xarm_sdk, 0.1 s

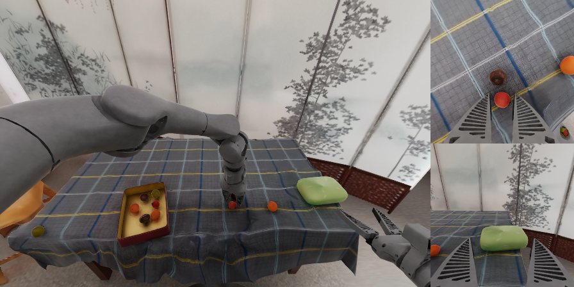R 405 -497 133, 97 0 -26, 0 -100 0, 119. L 522 -75 38, 13 -8 -99, -50 -87 0, 47. Base. Camera 48 23 675, 82 -3 -57, -2 -100 2
right.set_servo_cartesian([405.0, -496.7, 133.3, 179.1, -75.2, 0.7])
right.set_gripper_position(842)
left.set_servo_cartesian([521.8, -75.2, 38.3, 179.9, -8.6, -29.7])
left.set_gripper_position(335)
base.move(0.0, 0.0, 0.0)

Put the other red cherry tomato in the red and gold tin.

left.set_servo_cartesian([521.7, -75.6, 30.7, 179.9, -8.4, -29.4])
left.set_gripper_position(304)
